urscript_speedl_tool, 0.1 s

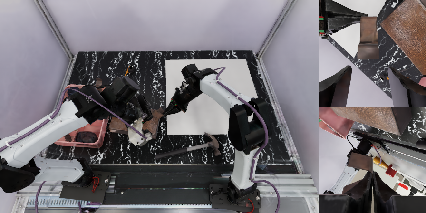R 12 708 384, -68 72 -15, 67 53 -53, 2. L -70 609 344, 53 82 21, -74 57 -36, 52. Camera 852, -1 86 51, 100 1 0

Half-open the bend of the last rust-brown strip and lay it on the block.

speedl(in_tool([0.000, 0.000, 0.000, 0.00, 0.00, 0.00]), a=5) # right
rq_move(255) # right
speedl(in_tool([0.001, -0.010, 0.063, 0.08, -0.01, 0.03]), a=5) # left
rq_move(100) # left
